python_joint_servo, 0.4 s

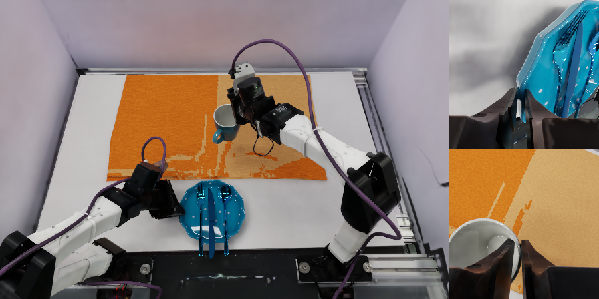R joints 37 98 82 -19 13 8, 412 -40 212, 77 30 -56, 37 -93 1, 8. L joints -31 60 22 -19 14 -44, 163 131 52, 33 -49 -81, 6 -84 53, 8. Camera -168 11 964, 51 -1 -86, -1 -100 1
right.servo_j([0.641, 1.717, 1.430, -0.325, 0.229, 0.138])
right.gripper.move(0.008)
left.servo_j([-0.538, 1.051, 0.393, -0.325, 0.248, -0.766])
left.gripper.move(0.008)

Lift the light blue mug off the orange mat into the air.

right.servo_j([0.651, 1.682, 1.427, -0.349, 0.262, 0.167])
right.gripper.move(0.000)
left.servo_j([-0.548, 1.115, 0.309, -0.133, 0.208, -0.782])
left.gripper.move(0.000)
